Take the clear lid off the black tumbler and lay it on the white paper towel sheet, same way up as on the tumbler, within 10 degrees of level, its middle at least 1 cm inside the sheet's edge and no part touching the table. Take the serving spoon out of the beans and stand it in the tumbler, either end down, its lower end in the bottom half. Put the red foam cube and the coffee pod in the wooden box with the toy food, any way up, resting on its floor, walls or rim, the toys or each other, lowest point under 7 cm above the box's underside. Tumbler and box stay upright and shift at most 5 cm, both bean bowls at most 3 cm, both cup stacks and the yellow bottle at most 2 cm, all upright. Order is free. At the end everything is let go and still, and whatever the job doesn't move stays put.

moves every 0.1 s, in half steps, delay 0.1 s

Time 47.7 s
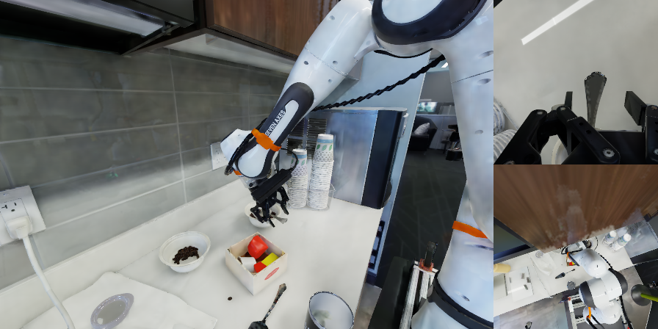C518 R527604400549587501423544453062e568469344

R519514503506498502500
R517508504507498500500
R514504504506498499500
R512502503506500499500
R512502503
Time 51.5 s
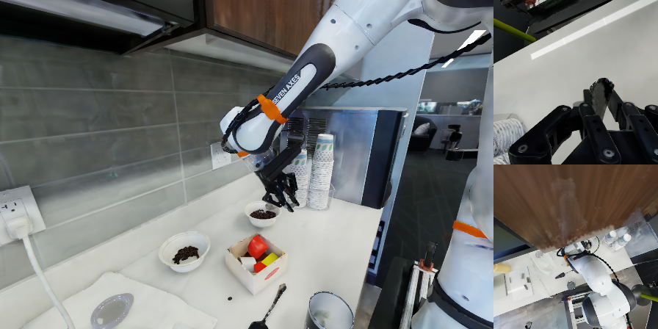C518 R535582385558581492430545444022e578461333

R524444396469492489490
R521446397469492489490
R520446399468492491490
R518444398468492491490
R517442399468492491490
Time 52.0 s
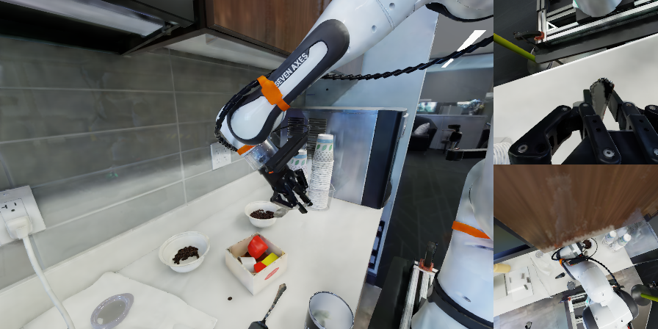C518 R541572367566573483437541435022e583459326

R517440399468492491490
R518432388464492489490
R521422375462492485490
R519414367460490484490
R518408364459490483490
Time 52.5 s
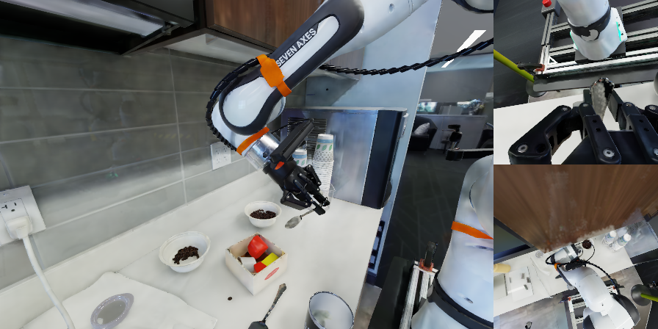C518 R545562351573563475443537427022e585458322

R514404367459490483490
R512402367458490485490
R503410381459492486490
R495420392462492485490
R487430399464492486490
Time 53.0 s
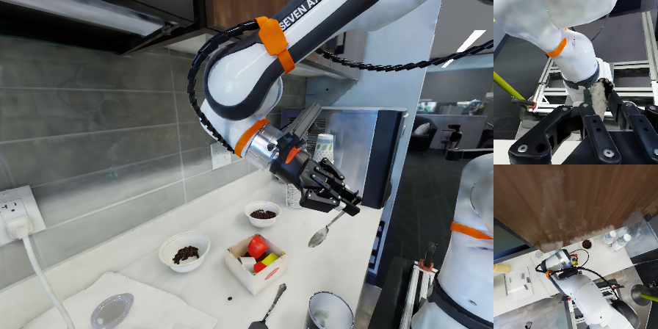C518 R550548328582547468451529418022e588457317

R480438402464494486490
R466456402465494485490
R454470401464494482490
R449492424467494481490
R447510445470496481490
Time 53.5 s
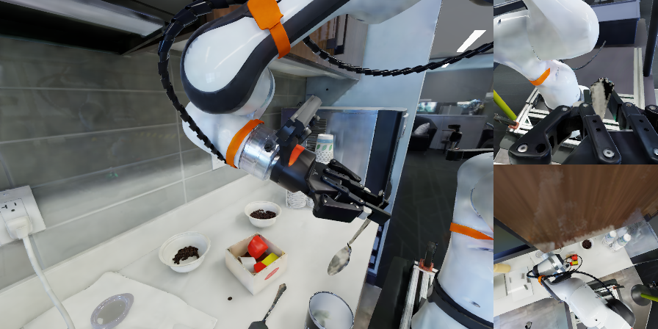C518 R549541310588534466458518411022e584458317

R454536468476498485490
R459558483481502488490
R462576490487504494490
R467584493489502495490
R472582496492502497490
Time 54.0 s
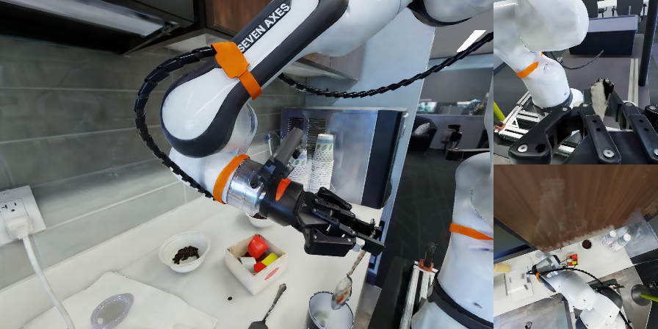C518 R546551307590527465460515409022e573461322

R478576498494500498490
R482564498
R485542497
R485534497
R485530497
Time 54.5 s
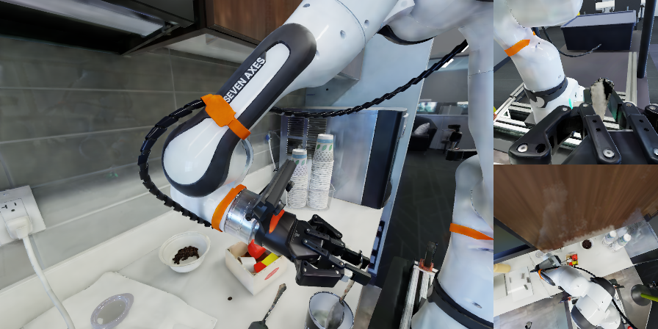C518 R544564307590525464460514410022e565465327

R487528499
R487526499
R487524499
R487524499
R487524499
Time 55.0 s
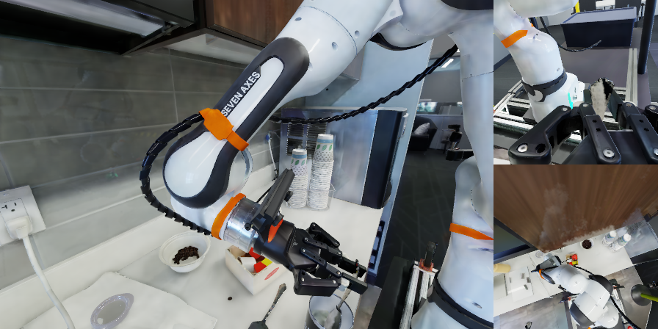C518 R544568308590525464460514410022e563467329

R487524499
R489516498
R489510498
R488506497
R488504497
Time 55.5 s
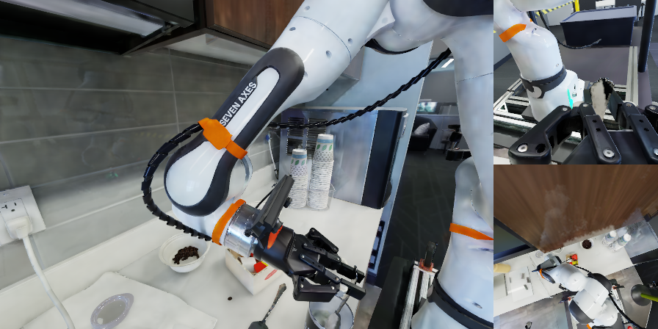C518 R544571308590525464460514410022e561468329

R488504497
R488502497
R488502497
R489500498
R491498499
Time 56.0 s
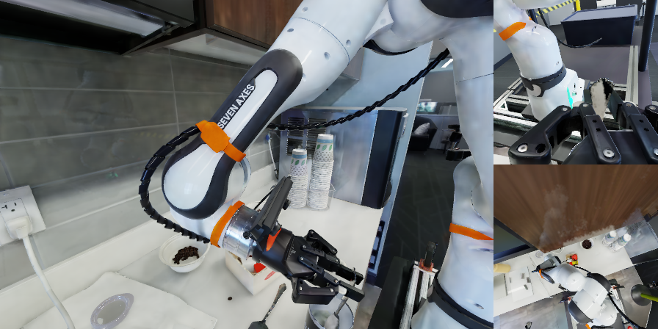C518 R543572308590525465460513409022e560468329

R496496500
R498496499
R501494498
R502494497
R502494497
R502494497
R502496497
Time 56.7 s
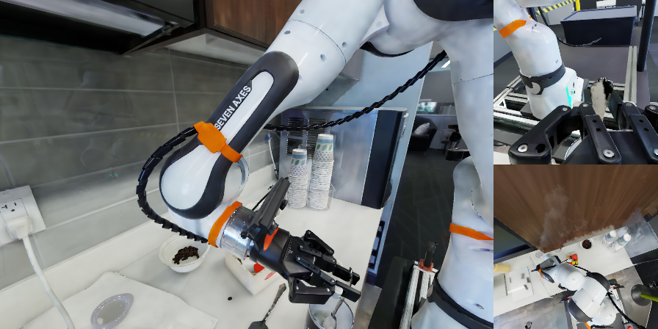C518 R542572308590525464460512409022e559469329

R501496498
hold
hold
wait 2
R500500500500500500540
R500498500500500500540
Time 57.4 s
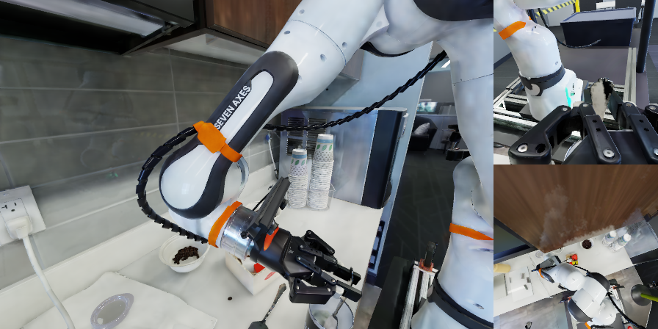C518 R542572307590524464460512409022e559469329

R498498499500500500540
R497498501500500500540
R477484509500500500540
R456468517500500500536
R436456525500500500527
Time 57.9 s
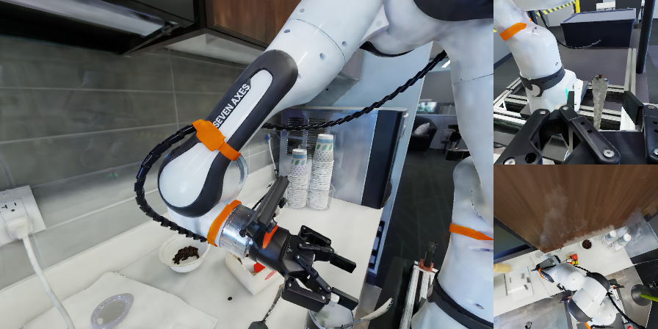C518 R540570308590524464460511409066e559469330

R425452532500502500518
R441470526501502498510
R462490518
R482504510503500495500
R492510505503500495500
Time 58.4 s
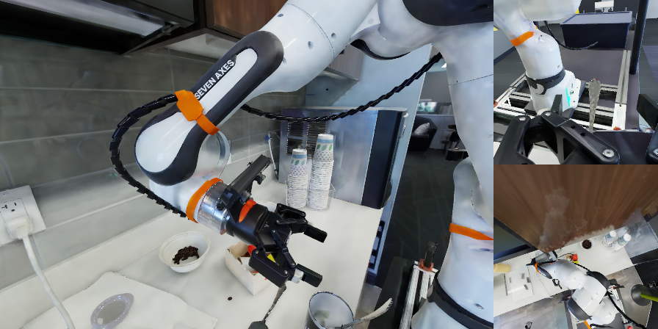C518 R532562311589526463460509409084e558470330

R495510504503500495500
R495510504505500496500
R497508505505500496500
R498506503
R500502504
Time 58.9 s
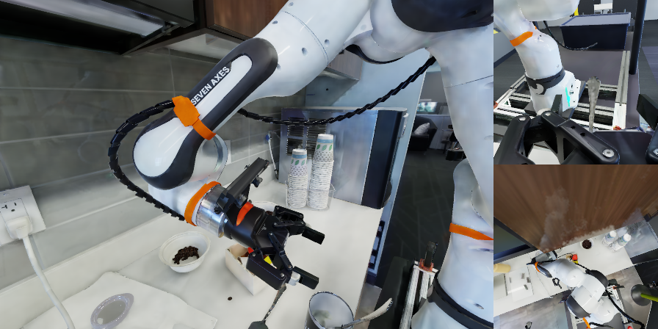C518 R531564312589524463459511409084e557471331

R500500504
R502500504
R502500504
hold
hold
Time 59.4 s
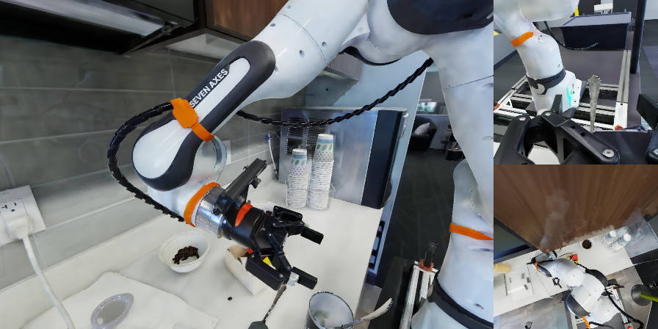C518 R531564312590524463459512409084e556472332

hold
hold
hold
hold
hold
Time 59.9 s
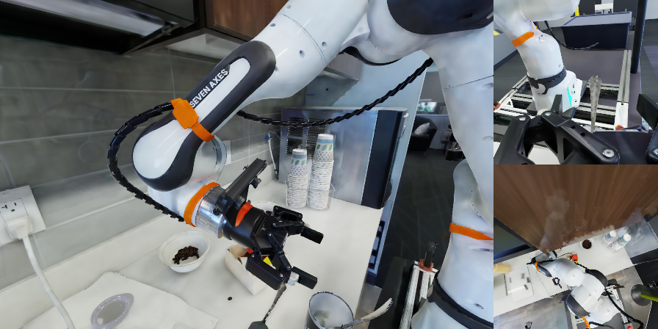C518 R531564312590524463460512409084e556472332

hold
hold
hold
hold
hold
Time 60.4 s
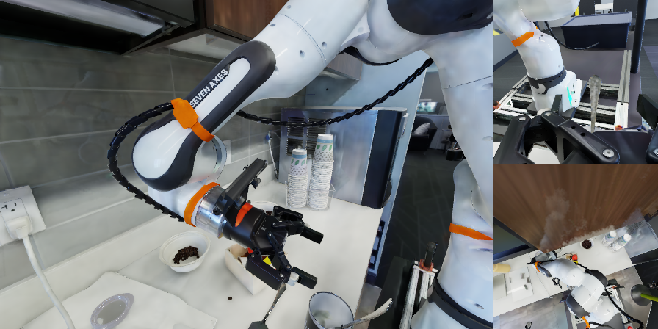C518 R531564312590524463460512409084e556472332

hold
hold
hold
hold
hold
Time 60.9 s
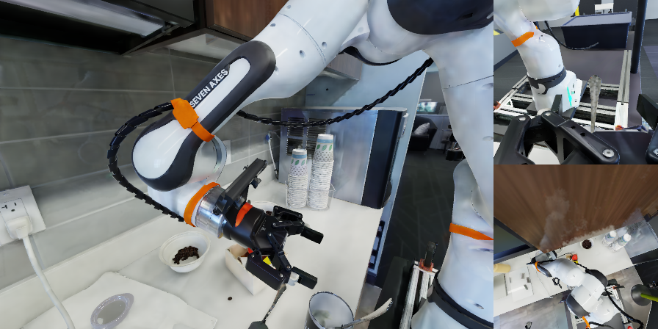C518 R531564312590524463460512409084e556472332

done
